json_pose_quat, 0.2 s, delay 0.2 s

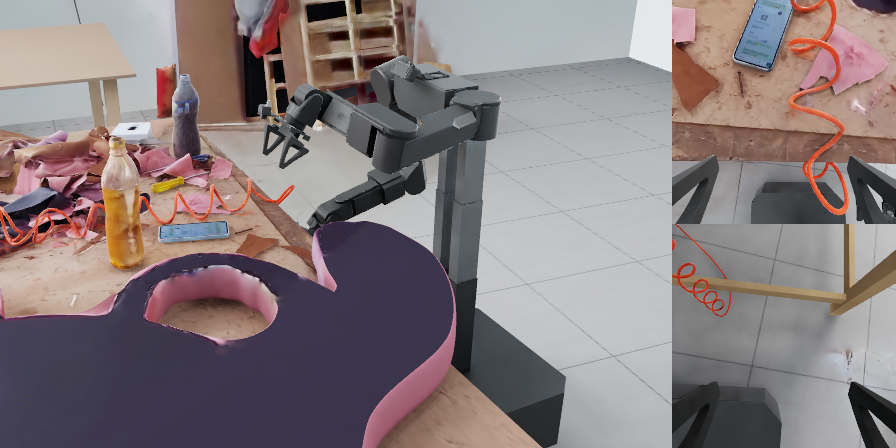R 418 -254 -361, 55 -6 -83, 7 -99 12, 99. L 641 96 146, 57 0 -82, 0 -100 0, 99. Base. Camera 1398 1899 892, -41 -80 -43, -89 46 0
{"right": {"position": [0.418, -0.254, -0.361], "rotation": [0.046, 0.955, 0.050, 0.288], "gripper": 0.099}, "left": {"position": [0.641, 0.096, 0.146], "rotation": [0.001, 0.954, 0.002, 0.301], "gripper": 0.099}, "base": [0.000, 0.000, 0.000]}

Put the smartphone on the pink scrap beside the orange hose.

{"right": {"position": [0.418, -0.253, -0.361], "rotation": [0.045, 0.955, 0.050, 0.288]}, "base": [0.020, -0.003, 0.000]}
